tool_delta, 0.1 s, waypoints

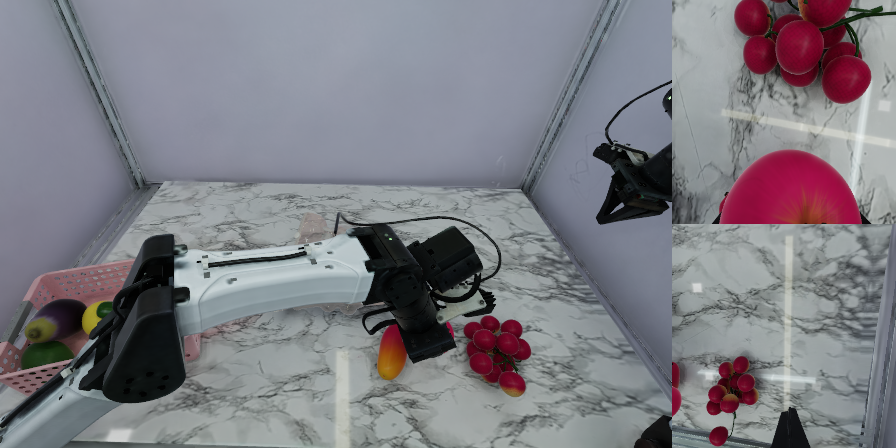R 445 336 422, -20 95 23, 98 20 0, 0. L 162 493 297, 42 89 16, 19 8 -98, 56. Camera 574, 1 65 76, 100 -2 0

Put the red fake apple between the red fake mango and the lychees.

R500500500500500499500 L503511533499504501494
